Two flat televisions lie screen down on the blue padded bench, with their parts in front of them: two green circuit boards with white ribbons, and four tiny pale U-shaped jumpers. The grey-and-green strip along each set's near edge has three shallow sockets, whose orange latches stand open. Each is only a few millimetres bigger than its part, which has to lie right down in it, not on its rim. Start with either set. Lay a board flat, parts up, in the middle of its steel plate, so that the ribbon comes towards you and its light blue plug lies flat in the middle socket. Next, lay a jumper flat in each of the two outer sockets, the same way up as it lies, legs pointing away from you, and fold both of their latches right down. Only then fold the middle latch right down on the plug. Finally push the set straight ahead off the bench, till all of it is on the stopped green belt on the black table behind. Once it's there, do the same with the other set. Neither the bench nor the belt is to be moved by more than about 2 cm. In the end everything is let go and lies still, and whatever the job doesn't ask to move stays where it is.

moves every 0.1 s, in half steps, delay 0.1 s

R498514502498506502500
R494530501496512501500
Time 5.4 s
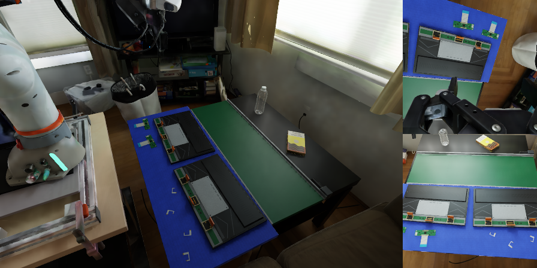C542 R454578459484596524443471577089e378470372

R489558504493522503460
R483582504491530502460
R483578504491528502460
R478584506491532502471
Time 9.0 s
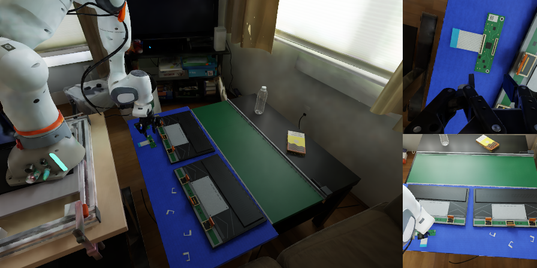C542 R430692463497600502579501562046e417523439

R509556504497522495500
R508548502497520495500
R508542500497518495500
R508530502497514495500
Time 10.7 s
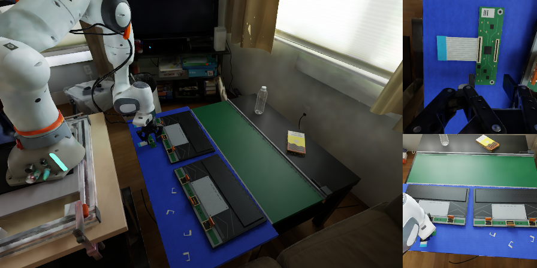C542 R431705464499600500587501549046e417538444

R502506498
R502504498
R502504498
R502504498
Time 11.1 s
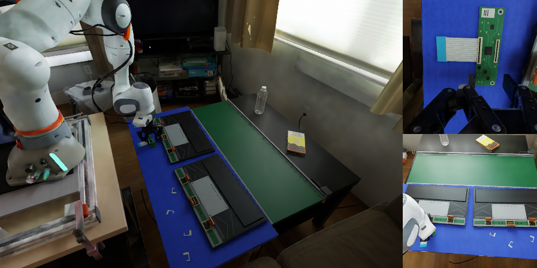C542 R431706464499600500587500548046e416538444

R502504498
R502504498
hold
hold
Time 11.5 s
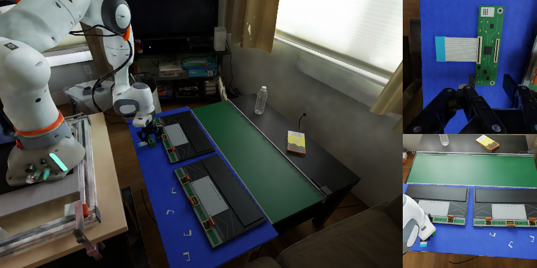C542 R432707464500600500588500548046e416539445

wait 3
R496504501
R494508501
R491512502
R491514502
R491514504
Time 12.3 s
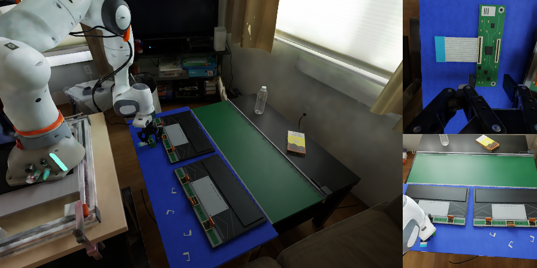C542 R431708464500600499588500548046e416540445

R493512505
R493510505
R495510503
R495508503
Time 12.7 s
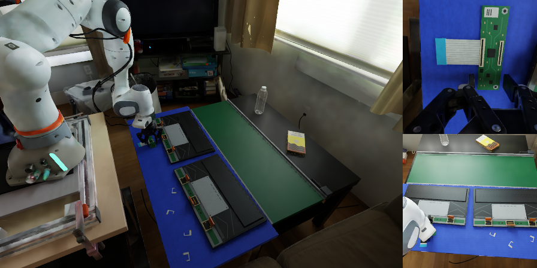C542 R431709464501600499588500548046e415542445

R495508503
R495506503
R495506503
R495506503
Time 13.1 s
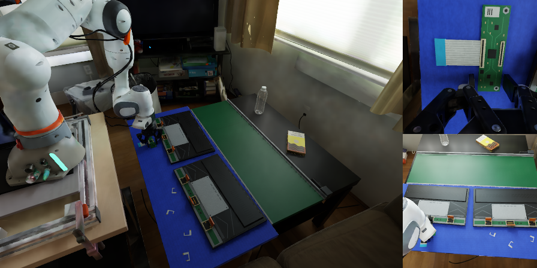C542 R431710464501600499588500548046e415543445

R495506503
R495506503
R495504503
R495506503
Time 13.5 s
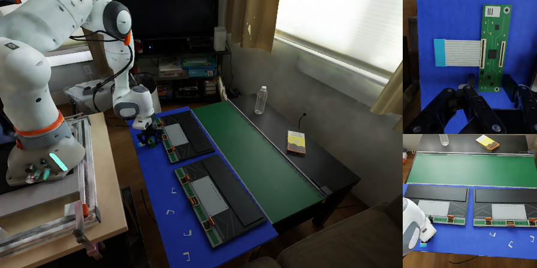C542 R431711464501600499588500548046e415543445

R495506503
R495508503
R495510503
R495510503
R495512503
R495512503
R495512503
R495512503
R495512503
R495512503
R495512503
R495512503
R495512503
R495506503
R495502503
R495502503502502502460
R495502503502502502460
R497500503502500502460
R500500500500500500500
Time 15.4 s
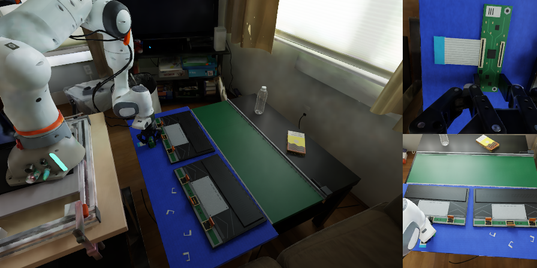C542 R430710463501600499588500548033e415543446

hold
hold
R500500500500500500514
R500484500
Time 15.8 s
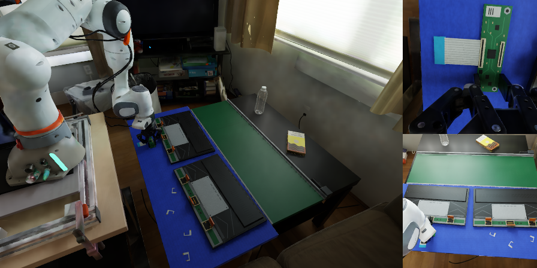C542 R430710464501600499588500548033e415543446

R500468500
R502438500500500500493
R502410500500500500486
R529396506500502502489
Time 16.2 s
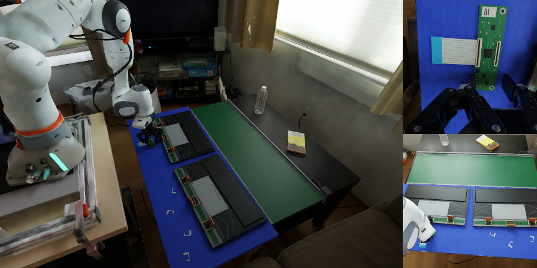C542 R431709464502600500588499547038e414541445

R553390509
R571414513498504508500
R577438513498504508500
R558462506498504510500
